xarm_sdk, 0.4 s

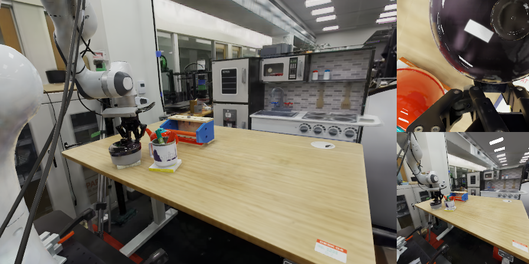R 518 311 56, 0 0 -100, -43 90 0, 31. Camera -20 -415 348, 79 55 -29, 55 -83 -6
arm.set_servo_cartesian([518.2, 311.3, 55.5, 180.0, 0.3, -154.4])
arm.set_gripper_position(295)

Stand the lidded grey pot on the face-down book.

arm.set_servo_cartesian([516.4, 310.1, 55.7, 180.0, 0.3, -154.4])
arm.set_gripper_position(507)
